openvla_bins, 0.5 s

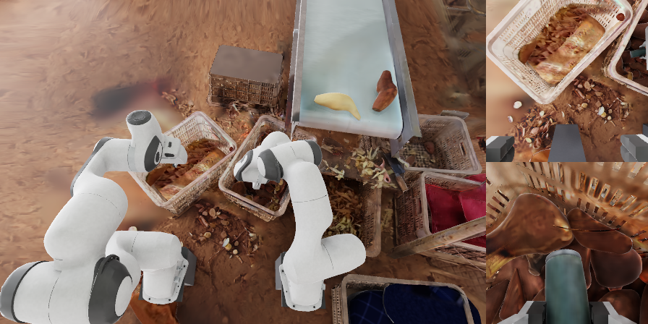R 65 78 1493, -13 48 87, 1 -87 49, 30. L -307 7 1011, -2 49 87, 100 5 0, 78. Camera 1535, 1 -46 -89

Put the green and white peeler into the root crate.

128 132 140 128 127 127 0 128 128 128 128 128 128 255
